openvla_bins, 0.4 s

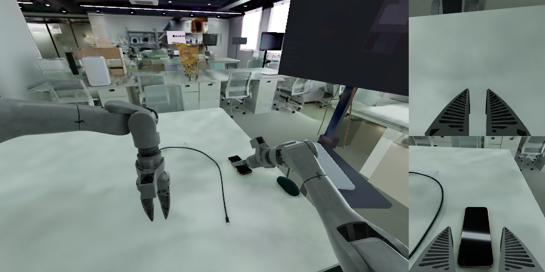R 204 139 884, -28 24 93, 93 -18 32, 106. L -157 274 571, 3 94 34, -98 8 -15, 37. Base. Camera 606, 0 -87 -50

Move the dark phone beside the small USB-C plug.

123 133 145 118 131 125 230 128 128 128 128 128 128 79 128 128 128
